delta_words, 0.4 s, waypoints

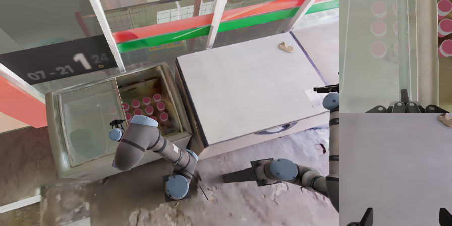R 838 868 507, -11 86 49, 98 2 19, 87. L -365 1359 398, -10 94 33, 95 0 30, 0. Camera 1839, 0 92 38, 100 0 0

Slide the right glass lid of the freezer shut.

R right 0 open 1 L right 1 up 2 tipaway 0
